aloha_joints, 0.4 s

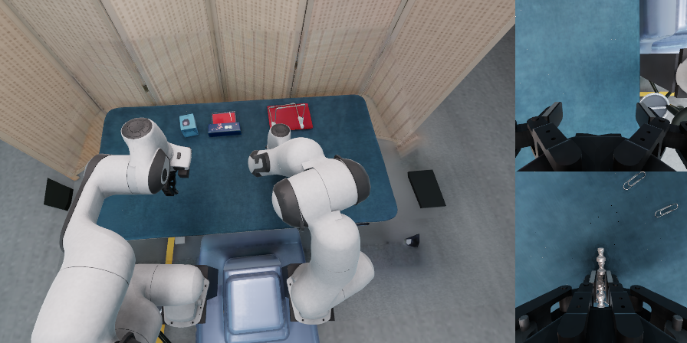R joints 27 24 -11 -132 10 155 76, 503 -128 29, -1 -1 -100, -91 41 1, 10. L joints -1 -40 0 -153 -1 113 46, 334 242 312, -1 -1 -100, -100 3 1, 85. Camera 5 -21 1149, 39 -2 -92, -2 -100 2
[-0.013, -0.692, -0.004, -2.666, -0.011, 1.966, 0.799, 1.00, 0.463, 0.423, -0.199, -2.309, 0.174, 2.702, 1.331, 0.11]

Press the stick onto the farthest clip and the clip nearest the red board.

[-0.013, -0.692, -0.004, -2.666, -0.011, 1.966, 0.799, 1.00, 0.462, 0.422, -0.200, -2.314, 0.176, 2.713, 1.350, 0.00]
